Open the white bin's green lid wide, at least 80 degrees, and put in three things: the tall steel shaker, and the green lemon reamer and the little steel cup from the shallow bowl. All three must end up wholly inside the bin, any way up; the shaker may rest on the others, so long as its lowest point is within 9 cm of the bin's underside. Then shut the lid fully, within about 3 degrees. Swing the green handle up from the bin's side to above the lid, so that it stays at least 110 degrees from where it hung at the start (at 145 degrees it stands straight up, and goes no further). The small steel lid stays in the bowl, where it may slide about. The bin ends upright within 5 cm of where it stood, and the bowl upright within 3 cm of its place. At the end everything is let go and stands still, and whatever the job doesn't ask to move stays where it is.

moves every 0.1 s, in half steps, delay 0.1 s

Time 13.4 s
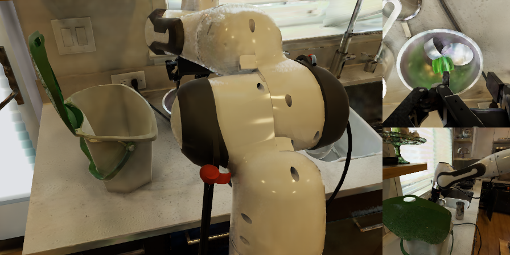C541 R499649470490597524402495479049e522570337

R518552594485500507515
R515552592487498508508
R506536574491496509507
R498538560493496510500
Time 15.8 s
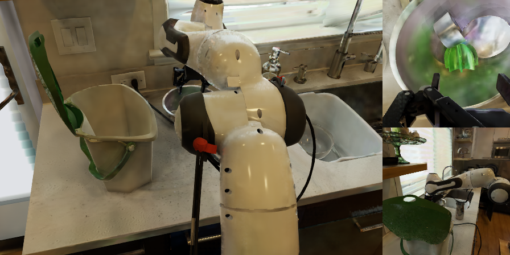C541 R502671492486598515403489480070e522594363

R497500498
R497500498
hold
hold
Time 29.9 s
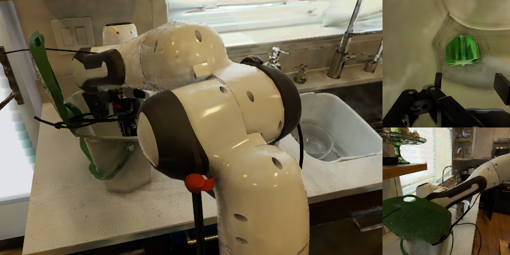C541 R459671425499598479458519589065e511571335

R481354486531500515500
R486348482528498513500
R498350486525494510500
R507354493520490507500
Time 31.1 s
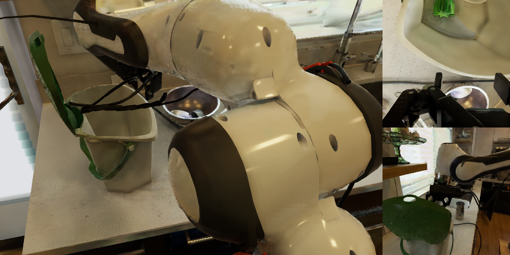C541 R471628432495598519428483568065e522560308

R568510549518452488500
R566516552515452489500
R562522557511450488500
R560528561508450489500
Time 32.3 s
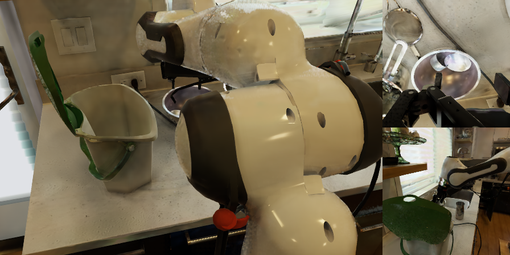C541 R499639454496596528400497494065e524562319

R523544591493450493500
R520548588491450491500
R515550585489450492495
R511552584487450491495
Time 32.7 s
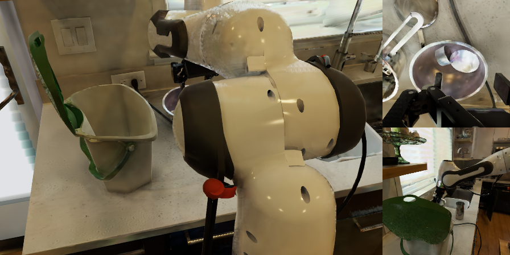C541 R505646463495597524405503468064e523566329

R505554582486450492494
R502556583484450491500
R498560575486458495500
R494558567490468497500
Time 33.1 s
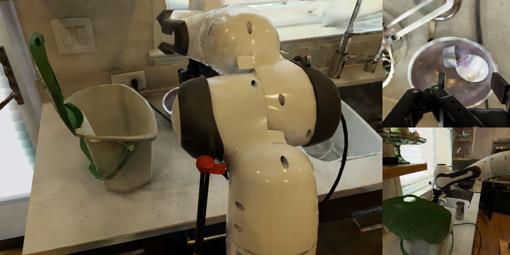C541 R508654471497598517417507445058e522573341

R493554557491476499500
R490540545493482500500
R489532536494488501500
R489526529496492502500
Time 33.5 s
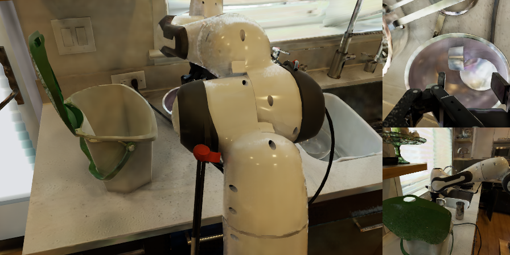C541 R509662477498599513424507435058e522579349

R490522525
R489522522
R489522522
R489522522
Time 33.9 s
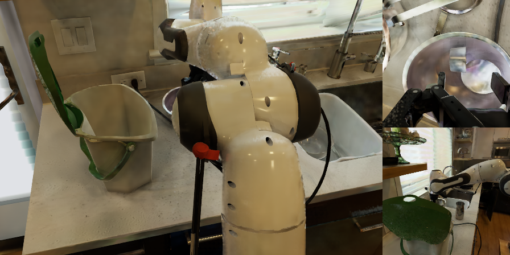C541 R509665478498599512426507433058e522581352

R489522522
R489518522
R488512523
R490508525
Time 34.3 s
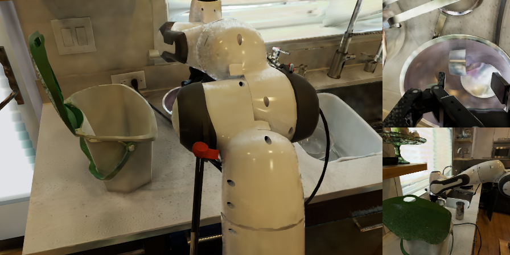C541 R509668477498599511426506433058e522582352

R490506525
R490504525
R488504523
R489506522
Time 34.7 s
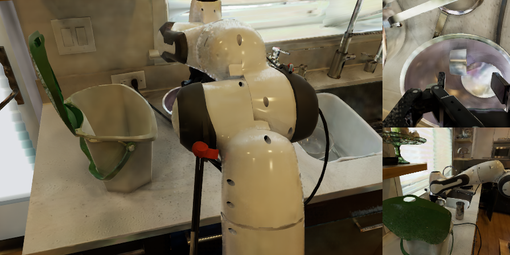C541 R509668478498599511426506433058e521583353

R491506516
R494502508
hold
R500496497
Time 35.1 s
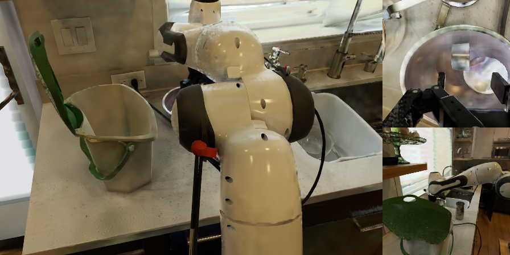C541 R508669481497599512426506433058e521585355

R501496496
R502498494
R502498494
R502498494
R502498494
R502498494
R502498494
R502498494
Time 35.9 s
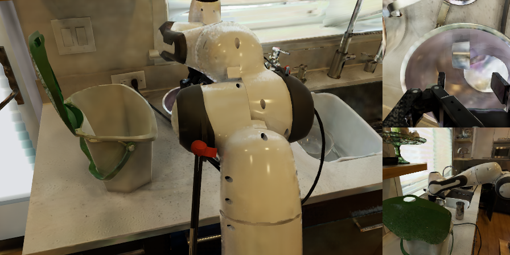C541 R508669481496599512426505433058e521585355

R502498494
R501498496
R501498496
R501498496
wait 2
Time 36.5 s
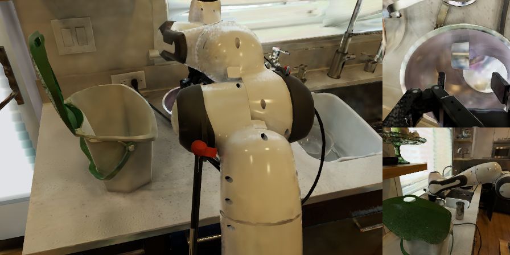C541 R508668481496599512426505433058e521585355

hold
R501502496
hold
hold
hold
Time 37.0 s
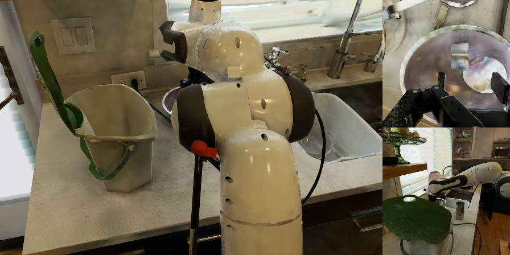C541 R508669480497599511426505433058e521585355

hold
hold
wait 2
R499522512501496498500
R497544518501492498500
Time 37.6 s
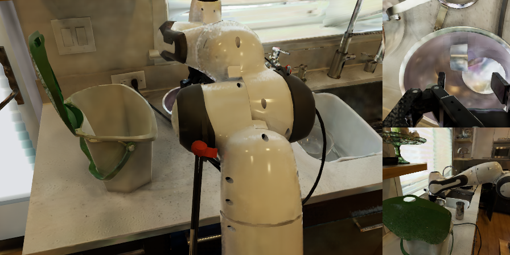C541 R508669480497599511426505433058e521585355

R498562523501492498500
R497572528504492498500
R496560526
R495552524
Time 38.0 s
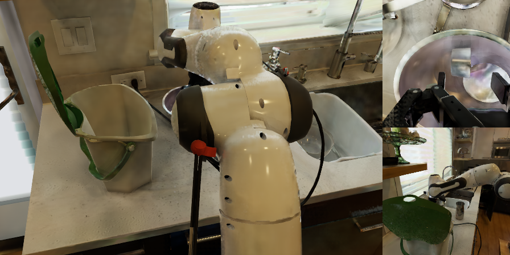C541 R508675481497599511429505430058e521586356

R495542521
R493536520
R494530518
R494528515
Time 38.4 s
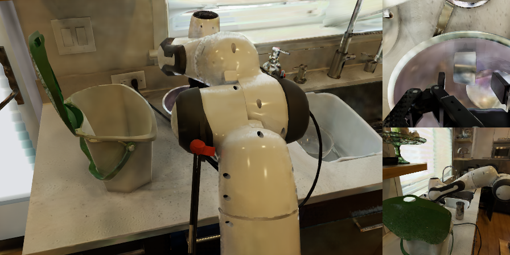C541 R508681482497599511429506429058e521588358

R493528513
R495528511
R494530508
R494530508
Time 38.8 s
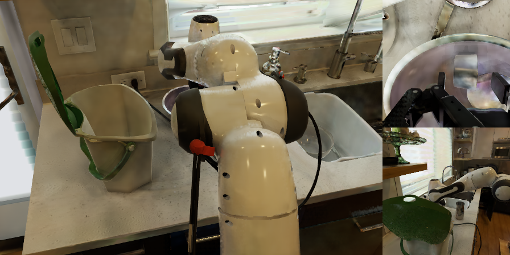C541 R508683481497599511429506429058e521589358

R494524508
R495518511
R493512513
R492510514
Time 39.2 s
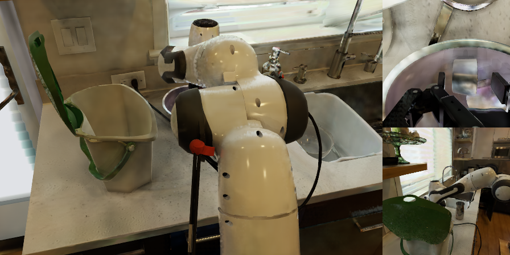C541 R508686481497599511429506429058e521589358

R492510514
R492510514
R493508513
R496506509
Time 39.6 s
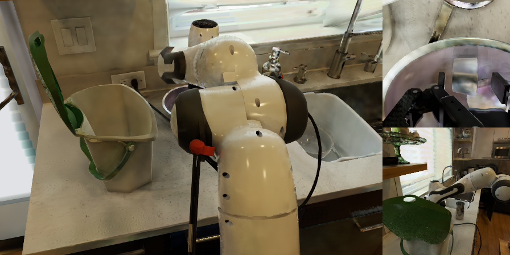C541 R508686481497599512430506429058e521589359

R499502509
R501500508500500500460
R503498507500500500460
R502498504498500499460
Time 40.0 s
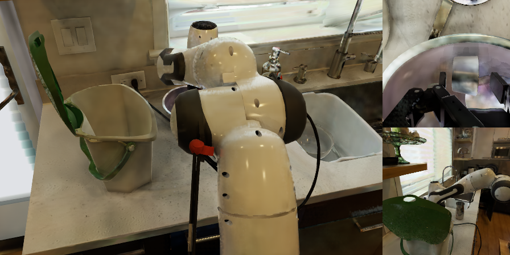C541 R507687482497599512430507429051e520590359

R503498502498500499460
R503500500497500500463
R504500495497500500468
R504500495497500500468
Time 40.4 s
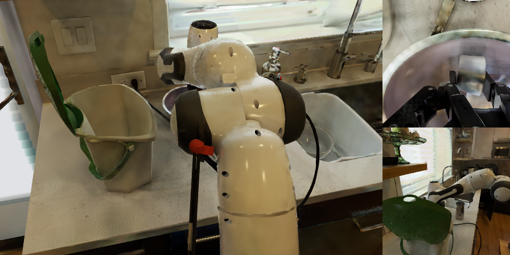C541 R507687483497599513430507429032e520591360

R504500495498500499468
R501500496
hold
hold
